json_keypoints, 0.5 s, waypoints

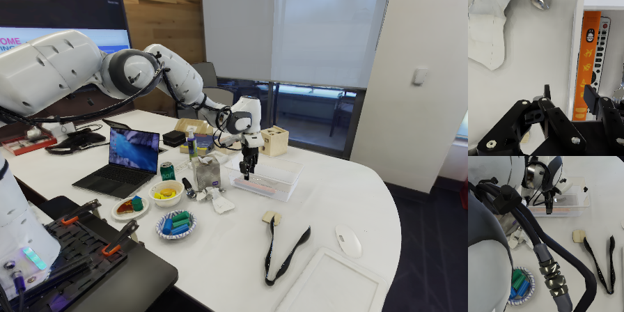R 720 -211 106, -1 0 -100, 100 2 -1, 48. Camera -49 -614 642, 76 47 -45, 52 -85 -2
{"arm": {"points": [721.2, -210.7, 225.7, 686.0, -211.6, 106.0, 753.9, -210.3, 105.3]}}

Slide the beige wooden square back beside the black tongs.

{"arm": {"points": [695.1, -254.8, 289.9, 657.9, -235.7, 169.9, 732.2, -273.2, 169.8]}}
